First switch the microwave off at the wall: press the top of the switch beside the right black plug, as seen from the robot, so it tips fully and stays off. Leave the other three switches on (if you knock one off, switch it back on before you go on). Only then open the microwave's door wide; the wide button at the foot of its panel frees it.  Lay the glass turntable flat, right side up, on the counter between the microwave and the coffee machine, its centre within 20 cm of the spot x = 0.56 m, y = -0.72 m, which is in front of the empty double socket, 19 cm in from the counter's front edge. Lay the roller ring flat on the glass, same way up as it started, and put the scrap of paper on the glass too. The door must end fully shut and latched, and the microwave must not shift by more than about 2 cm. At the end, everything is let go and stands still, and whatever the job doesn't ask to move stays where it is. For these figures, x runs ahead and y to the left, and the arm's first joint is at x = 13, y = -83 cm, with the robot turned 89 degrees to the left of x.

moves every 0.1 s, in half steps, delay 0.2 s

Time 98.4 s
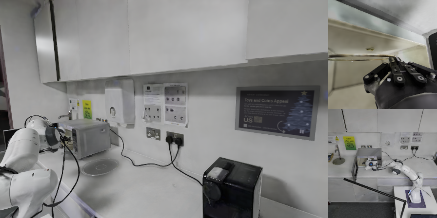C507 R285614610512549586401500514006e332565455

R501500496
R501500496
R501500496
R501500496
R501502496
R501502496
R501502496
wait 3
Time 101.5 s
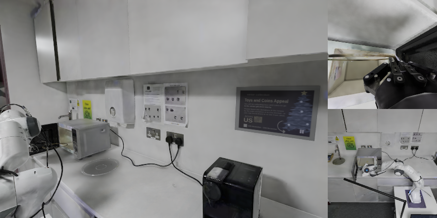C507 R258611575521557579403502524006e320546437

R532486435505512504493
R549486436505514504493
R561488427505514504493
R550488444505512504493
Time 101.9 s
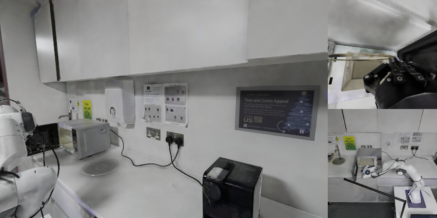C507 R259611564525558578404502528006e320538431

R558488445507512505493
R570488448507512505493
R582490444507512505493
R566490459507510505493
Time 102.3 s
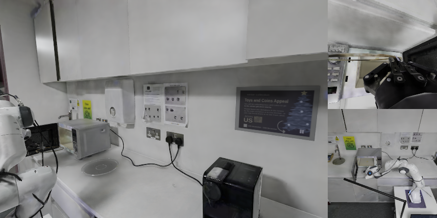C507 R266611554528558576405503532006e324531425

R568488458507510505493
R569486456507510505493
R577488451507510505493
R561486464507510505493
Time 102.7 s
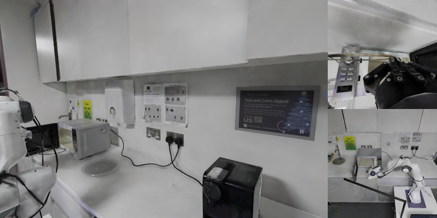C507 R275612546531558575407503536006e329524420

R565484461506510507493
R569484461506510507493
R576484455509510506493
R560484468509510506494
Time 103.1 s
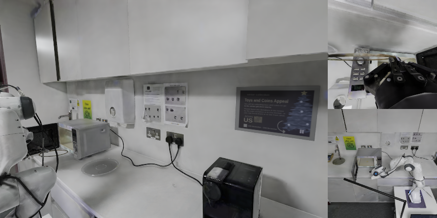C507 R284612539533559574408504538006e335519415

R563484465509510506493
R568484464508510507493
R577486462508510507493
R562484473508510507493
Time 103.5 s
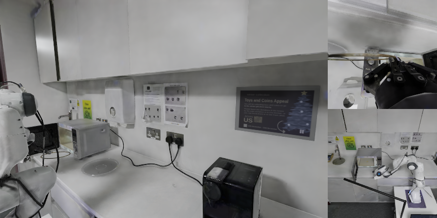C507 R294612531535558573409504541006e341514410

R567482477508510507493
R574482482509512506493
R585484482509512506493
R566484492509510506493
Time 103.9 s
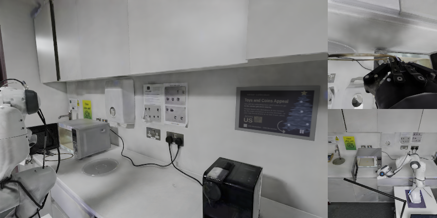C507 R304613524538559572410504544006e348511406

R571486500508510507493
R581484508508512507493
R594486513508514507493
R575486517508512507493
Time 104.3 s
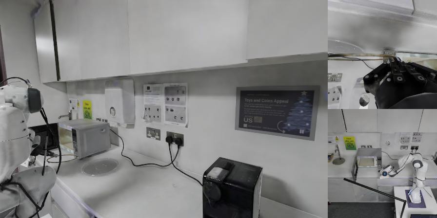C507 R314613520540558571412504547006e354509402

R574486525508510507493
R576488532508510507493
R588490539510512508493
R569490538510510508493
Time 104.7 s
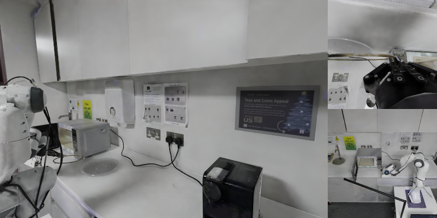C507 R326614519544558569414505551006e359508400

R569492542507508509494
R570494545507508509493
R583494552507510509493
R565492547509508510493
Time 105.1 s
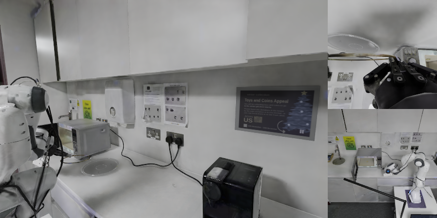C507 R338614521547557567416505555006e362508399

R569494549509508510493
R573494550510508508493
R578496552508510507493
R566496550508510507493
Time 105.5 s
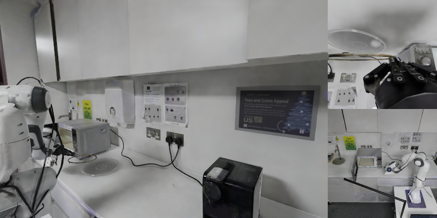C507 R349615524550557566418505557006e364508400

R560496549508508507493
R551496550508506507494
R547496551508506507493
R545496550509506506493
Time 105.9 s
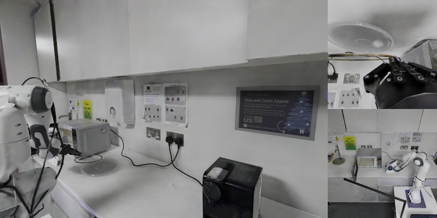C507 R358615526552557564420504560006e365508400

R538494551509506506493
R531494551509506506493
R527492551509504506493
R526490553509504506494
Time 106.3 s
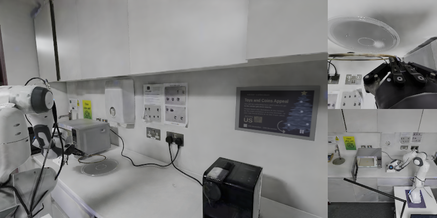C507 R364616527553557563422504562006e366508401

R526490553509504504494
R528490554509504504493
R523490552509504504494
R517490550510504506494
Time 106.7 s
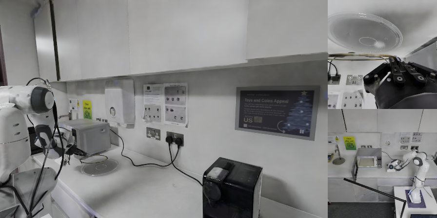C507 R367616528553557562422504563006e366508402

R511488547510502506493
R510488547509502506493
R510488547509502504494
R511488547509502504494
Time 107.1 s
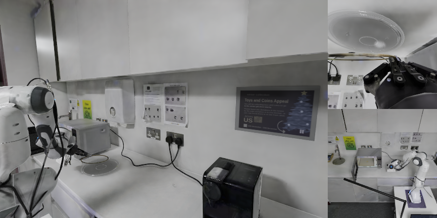C507 R368617528553557562423504563006e365508402

R509488542507502503493
R506492533506502502494
R501494520
R497496507
